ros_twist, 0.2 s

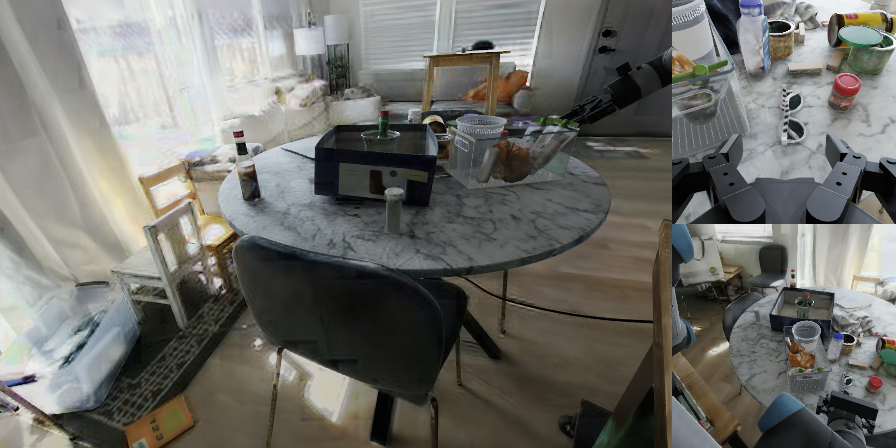R 392 -541 101, 76 29 -58, 36 -93 0, 74. Camera 281 577 333, 58 -65 -48, -77 -64 -7

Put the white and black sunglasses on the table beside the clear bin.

twist: {linear: {x: -0.003, y: -0.002, z: 0.018}, angular: {x: 0.01, y: 0.00, z: 0.00}}
gripper: {position: 0.085}
